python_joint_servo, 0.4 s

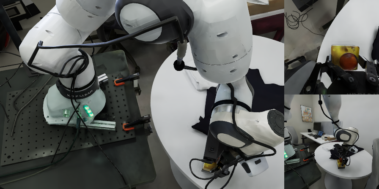R joints -38 39 1 -121 -4 148 0, 295 406 67, -12 -18 -98, -85 53 0, 75. Camera 528 87 920, -55 13 -82, 23 97 0
arm.servo_j([-0.656, 0.684, 0.025, -2.108, -0.076, 2.585, 0.003])
arm.gripper.move(0.075)

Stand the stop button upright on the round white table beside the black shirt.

arm.servo_j([-0.635, 0.737, 0.018, -2.063, -0.084, 2.599, 0.025])
arm.gripper.move(0.035)
